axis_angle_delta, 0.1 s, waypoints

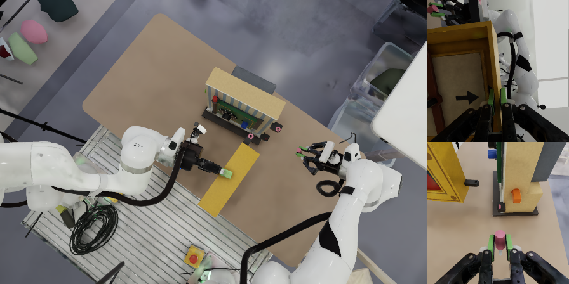R 652 -316 167, -12 78 -62, 99 15 0, 16. L 403 -132 366, 26 -96 0, -1 -1 100, 7. Camera 361 -111 1267, 11 8 -99, 59 -81 0

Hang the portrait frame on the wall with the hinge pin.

right position: 0.0 0.0 0.0; rotation: -0.10 -0.92 0.38 0.1; gripper: 0.0
left position: 1.8 -2.6 0.0; rotation: 0.99 -0.02 -0.12 2.5; gripper: 0.0
